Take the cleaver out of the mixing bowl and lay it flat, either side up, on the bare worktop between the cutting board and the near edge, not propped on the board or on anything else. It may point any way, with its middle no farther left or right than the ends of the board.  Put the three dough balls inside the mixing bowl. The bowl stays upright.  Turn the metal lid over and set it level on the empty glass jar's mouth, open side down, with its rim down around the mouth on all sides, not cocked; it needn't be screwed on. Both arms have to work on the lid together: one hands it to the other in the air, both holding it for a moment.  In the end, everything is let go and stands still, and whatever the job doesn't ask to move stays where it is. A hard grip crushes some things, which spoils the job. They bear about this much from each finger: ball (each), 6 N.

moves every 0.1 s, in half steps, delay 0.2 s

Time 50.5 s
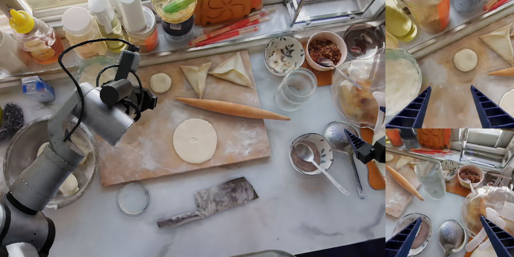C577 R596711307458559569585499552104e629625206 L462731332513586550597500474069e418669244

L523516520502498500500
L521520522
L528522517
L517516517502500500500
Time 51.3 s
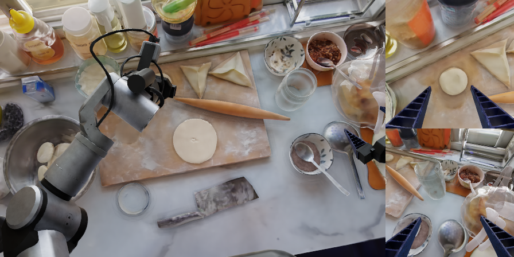C577 R596711307458559569585499552104e629625206 L472738341513584552597500475069e431672250

L506510503
L505510505
L505510505502502498500
L506508503
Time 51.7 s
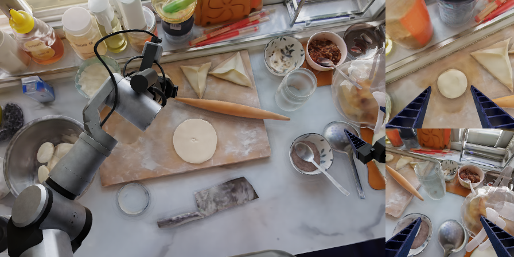C577 R596711307458559569585499552104e629625206 L473740341513584552597500475069e433672250

L502506498
hold
hold
hold
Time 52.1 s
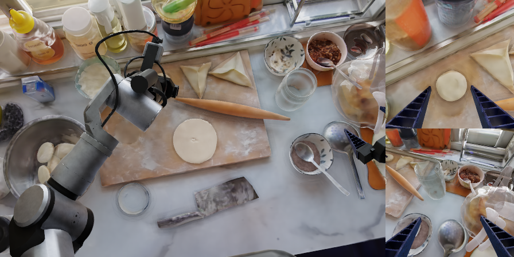C577 R596711307458559569585499552104e629625206 L473741342514584553597500474069e434673250

L502506500
L504510503
L501512504
L500512502
L500512502
L502512500
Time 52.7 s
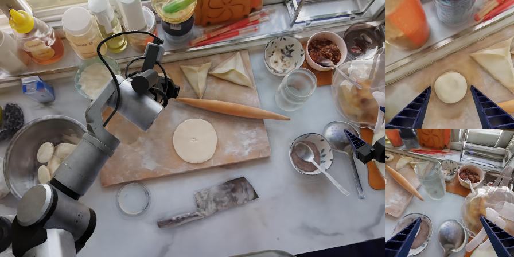C577 R596711307458559569585499552104e629625206 L474743342514584553597500474069e435673250

L500512498
L500512500
L500514500
L500514500
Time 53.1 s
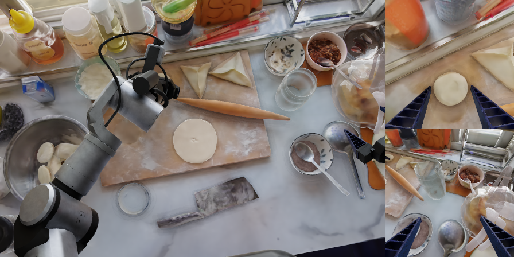C577 R596711307458559569585499552104e629625206 L474745343514584553597500474069e435674250

L498512498
L498506498
hold
hold
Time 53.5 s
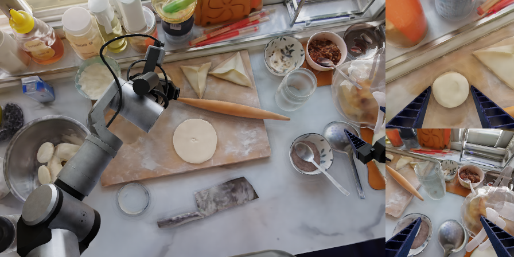C577 R596711307458559569585499552104e629625206 L474747343514584553597500474069e436674250

hold
L500500500500500500495
L500500500500500500495
L500500500500500500495
L500500500500500500495
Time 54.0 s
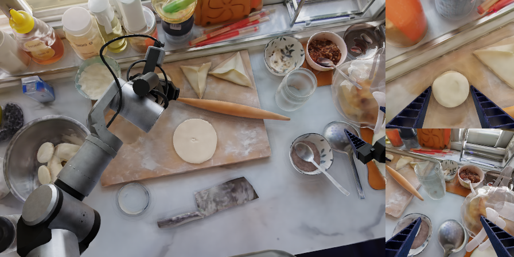C577 R596711307458559569585499552104e629625206 L474747342514584553597500474067e436674250

L500500500500500500495
hold
hold
hold
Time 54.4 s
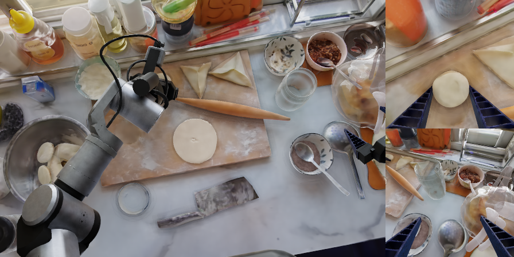C577 R596711307458559569585499552104e629625206 L474747342514584553597500474060e436674250

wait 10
L496476497
L493454495
L478430484
L468418472
L468434472
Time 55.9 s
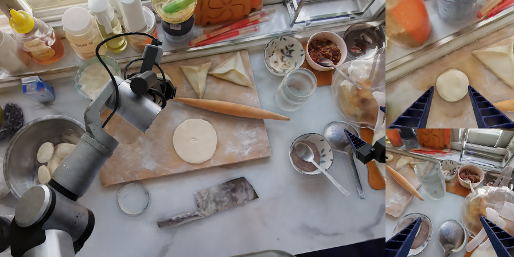C577 R596711307458559569585499552104e629625206 L472741341514584552597500474060e432673249

L480454476
L490480486
L496494497
hold
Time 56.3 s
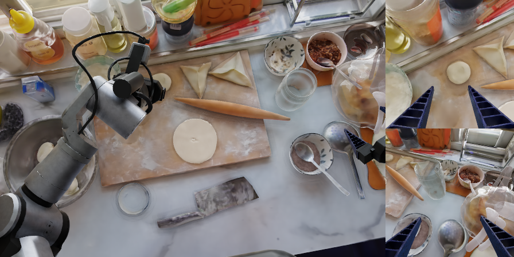C577 R596711307458559569585499552104e629625206 L466730336514584553597500474060e423670247

hold
L511514508500500500516
L523528518500500500516
L525532520500500500510
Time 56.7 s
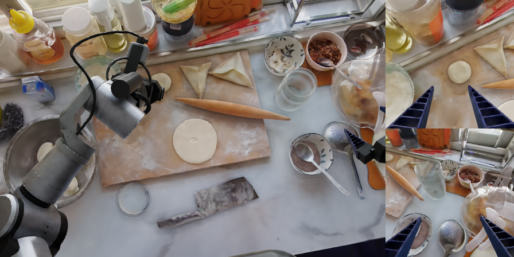C577 R596711307458559569585499552104e629625206 L466730337514584553597500474063e423670247

L519528519
L514524514
L512518512
L505510507
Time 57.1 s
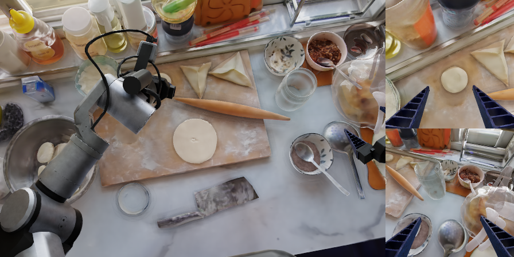C577 R596711307458559569585499552104e629625206 L471736340514584553597500474076e429671249

L503508507
L503510505
L505512505
L503512505
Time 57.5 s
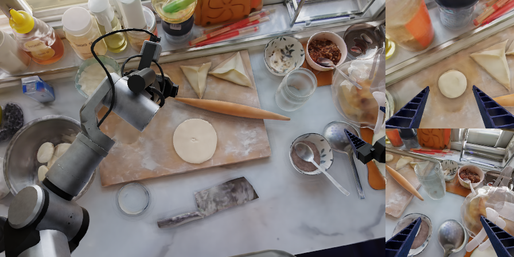C577 R596711307458559569585499552104e629625206 L473738342514584553597500474076e432672250

L503510505
L503510505
L504508503
L502504502
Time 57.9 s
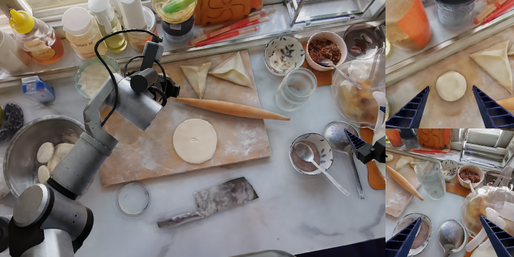C577 R596711307458559569585499552104e629625206 L474740342514584553597500474076e433672250

hold
hold
hold
hold
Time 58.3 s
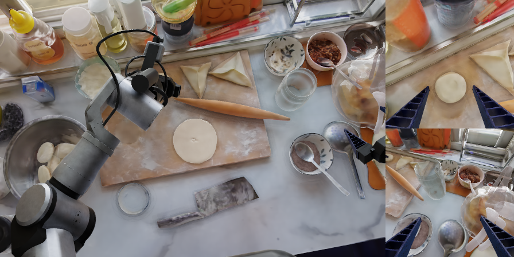C577 R596711307458559569585499552104e629625206 L474741343514584553597500474076e434673250

L500504500
L500510500
L498514498
L498516498
L498514500
L498510498
